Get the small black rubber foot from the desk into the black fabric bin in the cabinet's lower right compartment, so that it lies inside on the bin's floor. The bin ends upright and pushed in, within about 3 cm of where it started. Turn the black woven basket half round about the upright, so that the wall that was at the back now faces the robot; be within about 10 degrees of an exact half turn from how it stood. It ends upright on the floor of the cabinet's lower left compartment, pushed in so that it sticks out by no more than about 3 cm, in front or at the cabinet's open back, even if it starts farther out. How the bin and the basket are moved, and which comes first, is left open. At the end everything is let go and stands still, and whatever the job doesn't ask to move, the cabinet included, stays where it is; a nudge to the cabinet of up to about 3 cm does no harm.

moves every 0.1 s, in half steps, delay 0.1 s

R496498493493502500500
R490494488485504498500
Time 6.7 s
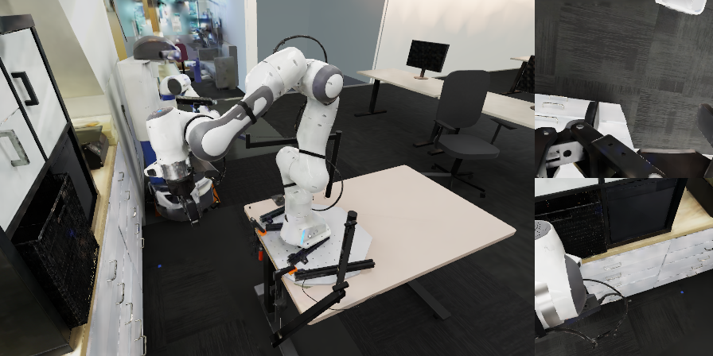C532 R439645412511599495549490414088e533549474

R478488473469508496500
R469482465456512494500
R448472459443516496500
R434462459435520498500
R415452466429526504500
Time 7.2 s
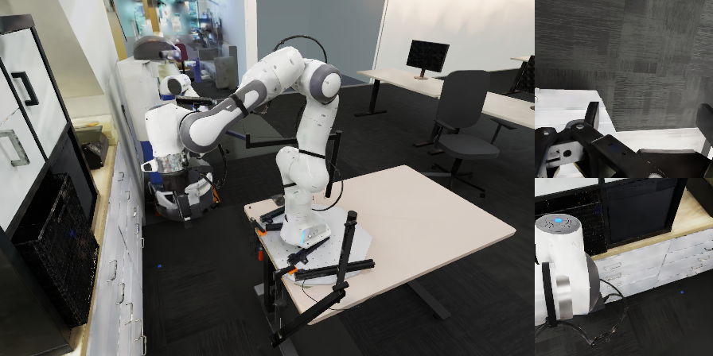C532 R435642406512595473542470414088e532549475

R401444475428530510500
R388438495431536515500
R379434510434540518500
R370432535438544522500
R366430554442548525500
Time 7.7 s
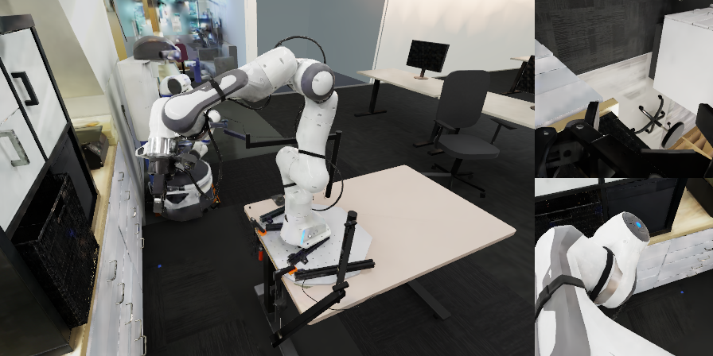C532 R415630404496574433527436428088e530549477

R366436580448552526500
R369440597453556527500
R378448617459558526500
R387456628464558525500
R398464642470558524500
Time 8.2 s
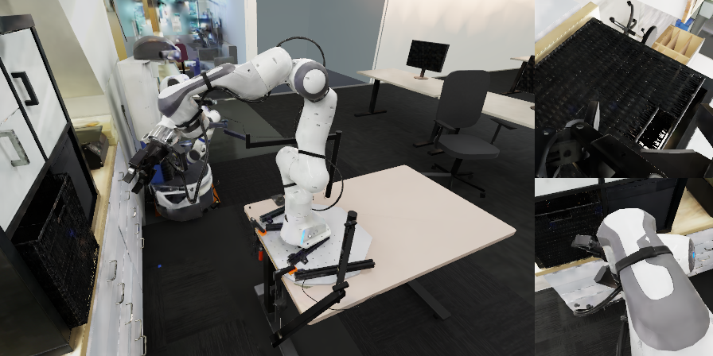C532 R390618421459545421516418445088e528549480

R406472651473560522500
R420480662478560518500
R430488670480560517500
R447494666484558512500
R457500660486554511500
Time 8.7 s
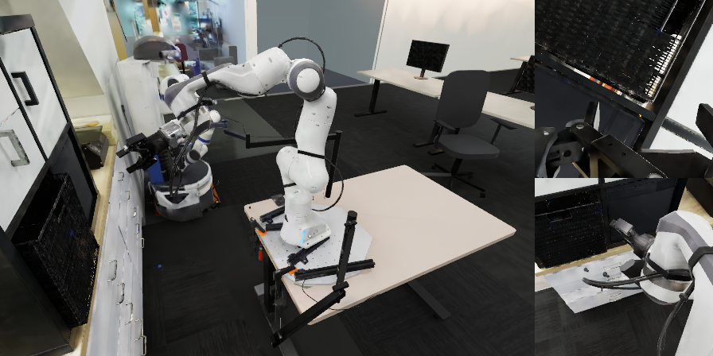C532 R374613450426526437506410456088e527550482

R469504635491546508500
R478506615493540507500
R483506586496530505500
R488504564498522504500
R492504540499514503500
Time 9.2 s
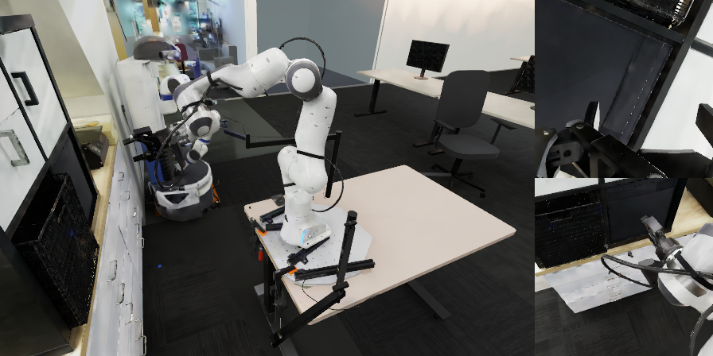C532 R369613472411518457499407462088e526550482

R494502528501508502500
R495500518503506501500
R495500515
R496498512
R496498512
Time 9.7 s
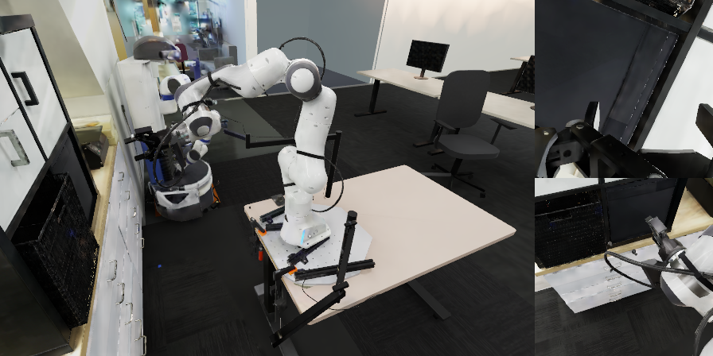C532 R369614475410518460498407463088e526550482

R495496510
R495496508
R496496505
R495496503
R497498502
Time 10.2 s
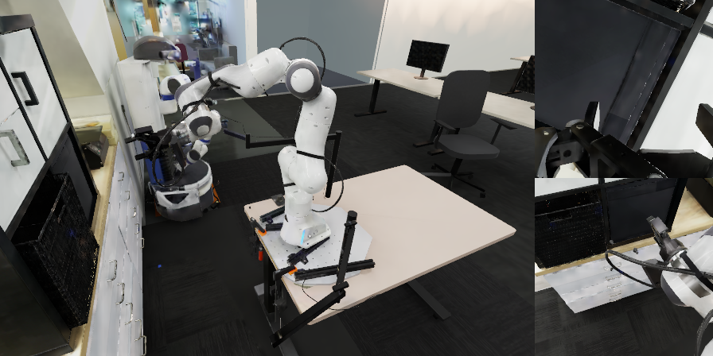C532 R368614476409518462498408462088e526550482

hold
hold
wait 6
R486502500496500500500
R471504499491500501500
R438508499482502502500
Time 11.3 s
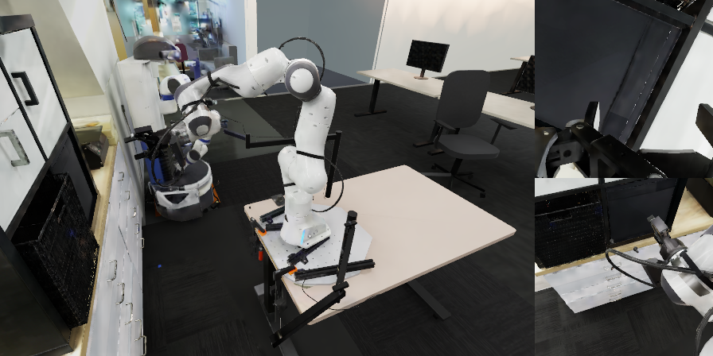C532 R367614477409518462498408462088e524550481

R412514499473502503500
R375522501463502502495
R348530503458502501495
R328534505455502500492
R318538504453502501500
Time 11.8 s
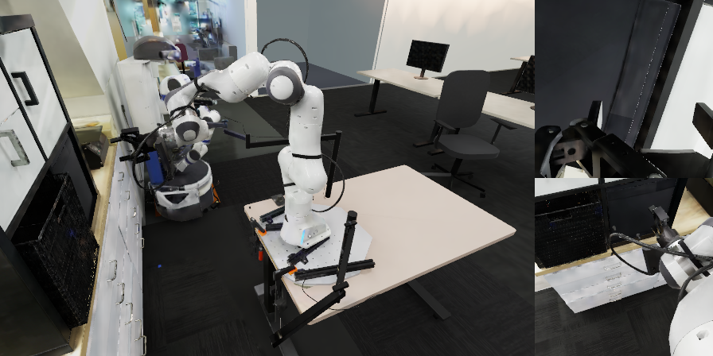C532 R352615477408509463499402479084e509552476

R328532493462500500500
R340526483472498501500
R361514472481496500500
R378500464487496501500
R404492468491496501500
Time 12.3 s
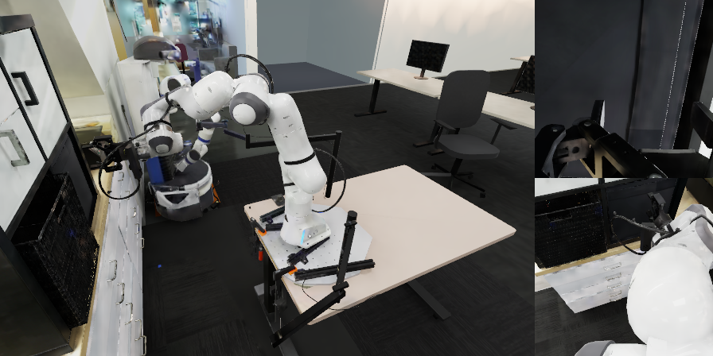C532 R325621475407502463499400496080e483564466

R424492477493498500500
R441492485
R449492490
R455492488
R458494489
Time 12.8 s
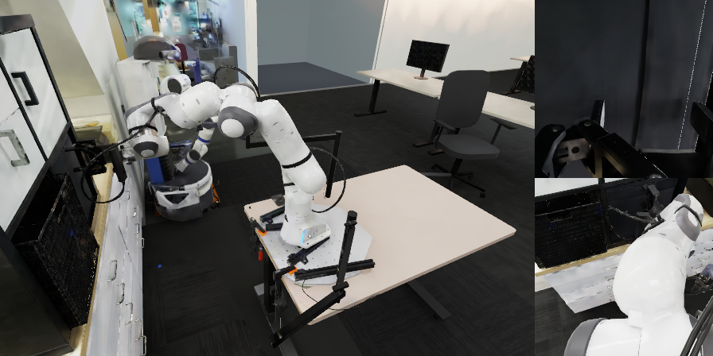C532 R313621470408501462500400498080e474571463

R469494491494500499460
R478494495494500499460
R485494498496500498460
R490494499496500498460
R491496496496500498460
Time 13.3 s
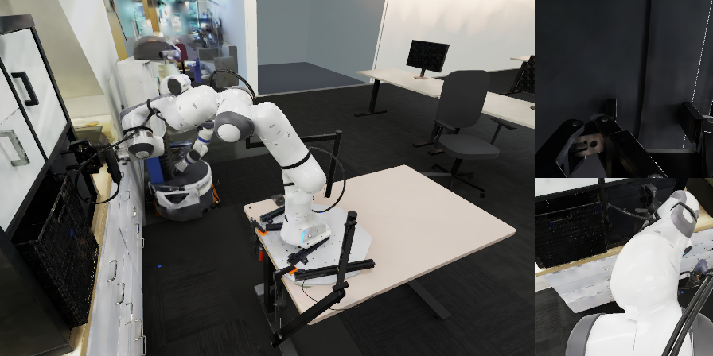C532 R310621470407500462500400498055e472574463

R492498495496500498460
R494500494496500498460
R497502495499500498467
R498502497499500498468
R498502497499500498468
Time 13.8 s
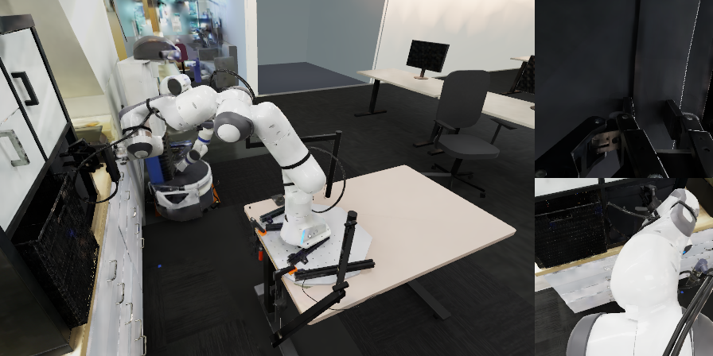C532 R309620469407500462500400499033e471574463

hold
hold
hold
hold
hold
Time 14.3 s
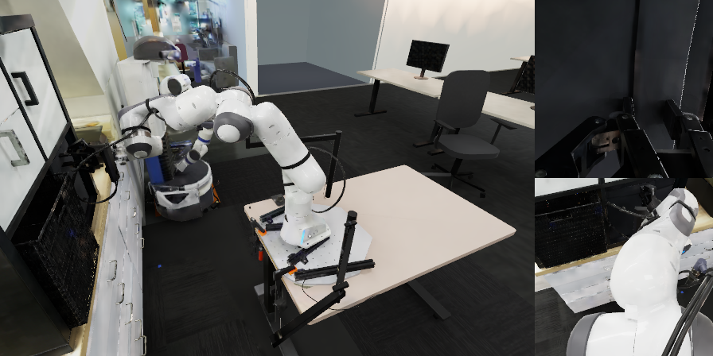C532 R308620469407500463500400500032e471574463

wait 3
R519500507
R534498512
R567494524
R601490536
R634484548
R660482555501502502490
R682482560503508501490
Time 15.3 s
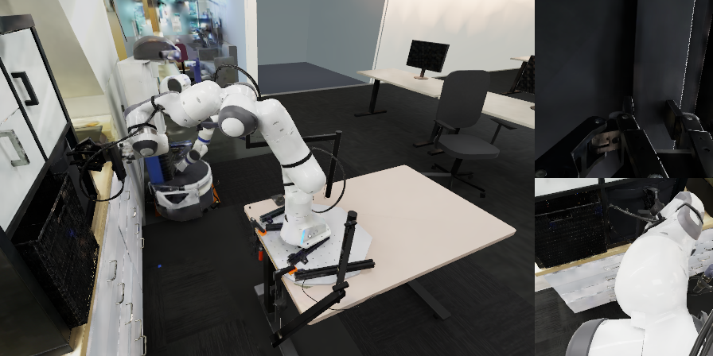C532 R315620473407502464498400500032e477569465

R695486561502512499490
R704488565503516498490
R707490566503520498490
R706490564504524495490
R704492561502524496490
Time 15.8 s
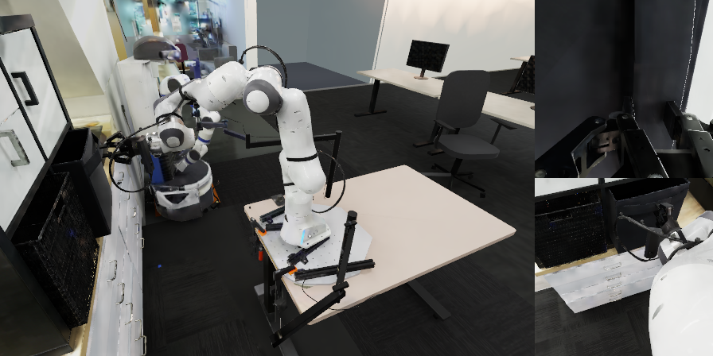C532 R341618484404505472495400499033e497556472

R687496550502522499490
R671500543500518500490
R647516535499512503490
R628528530499508503490
R607540523500504504490
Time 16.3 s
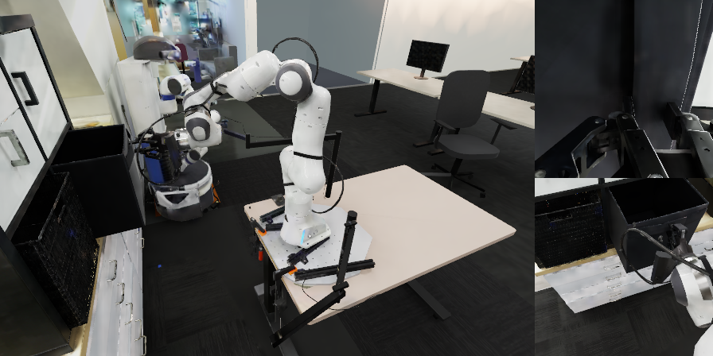C532 R366619494402509483491400498033e520550480

R589546517
R575546510
R567548505
R554538499498498504529
R544528496499498503529
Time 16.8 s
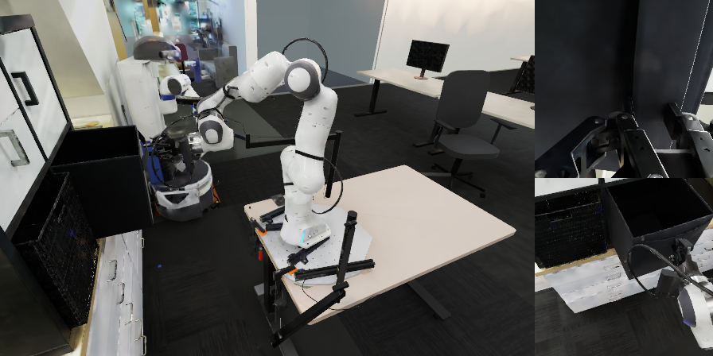C532 R376624499401509486491400499033e528550483

R537520491499498503529
R531510490500498504523
R528502492502498506514
R526496493500498507506
R522494493500498507500
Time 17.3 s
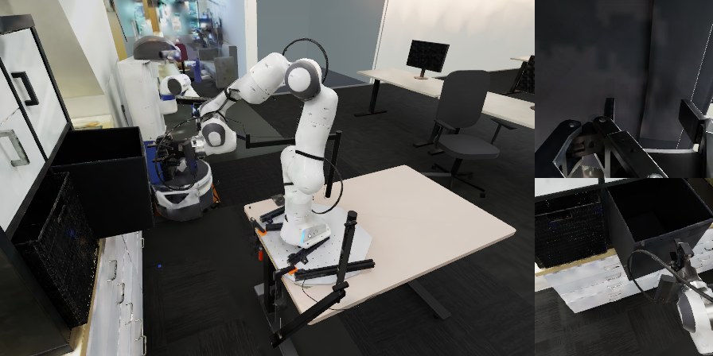C532 R378628498402510486490401499062e528550483

R517492494502498506500
R510494494
R503496493
R497500495
R495502496
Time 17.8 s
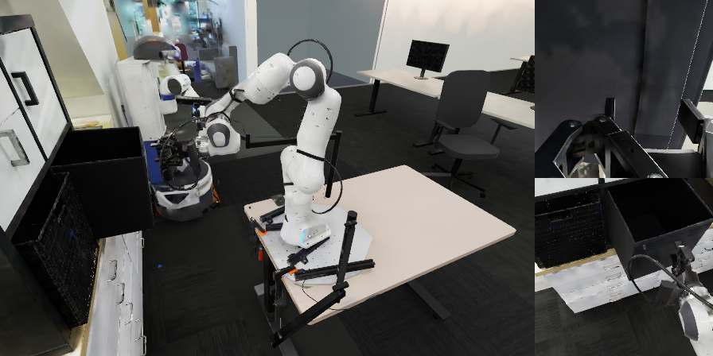C532 R381627498401507485493400499062e532550485

R493504497
R494504502
R495504503
R493504504
R495504503
R495504503
R495502503
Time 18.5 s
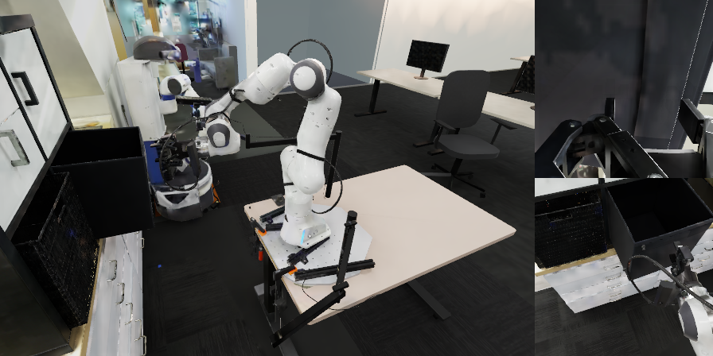C532 R381627497401507485493400499062e532550485

R495500503
R495498503
R495498503
hold
hold
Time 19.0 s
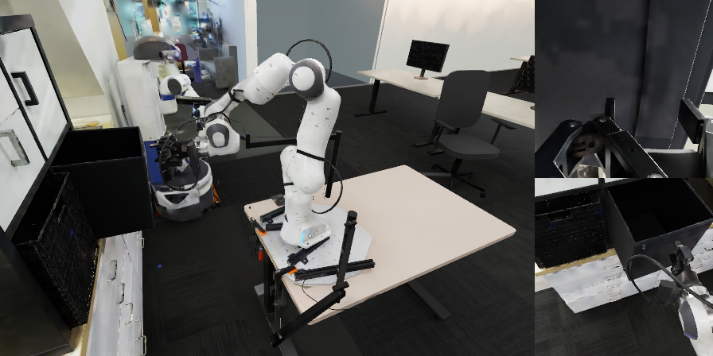C532 R381627498401507485493400498062e531550485

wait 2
R517500501
R535498504
R544508491501494497500
R554516480504490495500
R553536452511480488500
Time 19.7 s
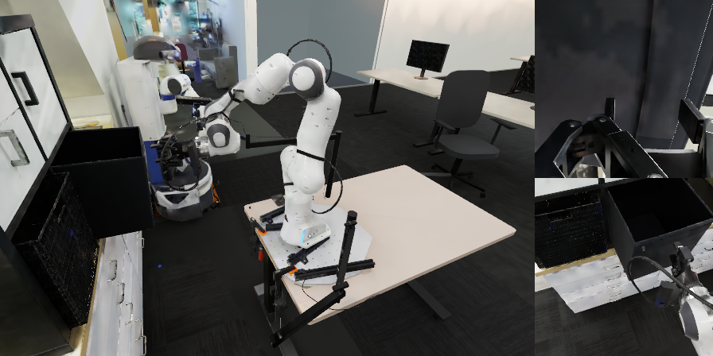C532 R382628497402508483492400496062e532550485

R550552433516472485500
R553576408524462478500
R554594388530454472500
R564614377532446465500
R570630378535442459500
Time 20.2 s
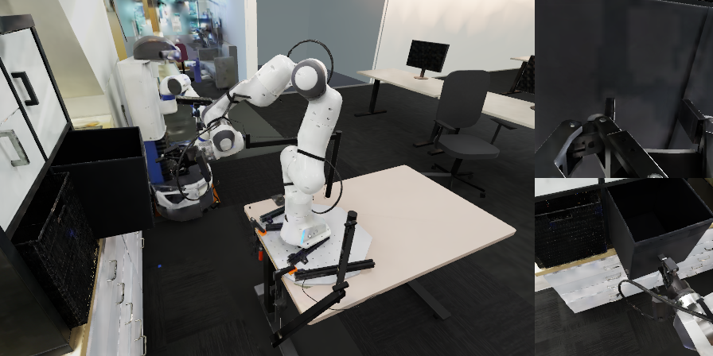C532 R390640484409522464485403479062e533550485

R584642393538440455500
R593650408540442451500
R607652433541442448500
R617650452542442447500
R628646481543444444500
